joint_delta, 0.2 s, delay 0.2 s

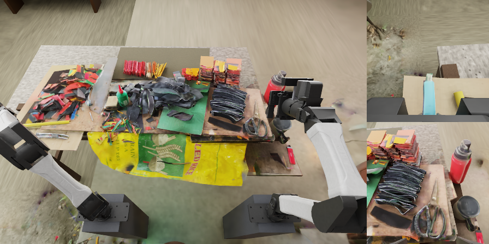R joints -1 72 72 -42 -1 0, 336 -343 219, 74 0 -68, -1 -100 -1, 74. L joints 51 134 110 -25 -24 -25, 322 821 50, 7 72 -69, 100 -8 1, 19. Camera -119 29 879, 53 0 -85, 0 -100 1

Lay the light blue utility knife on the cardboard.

L502518458540499490481
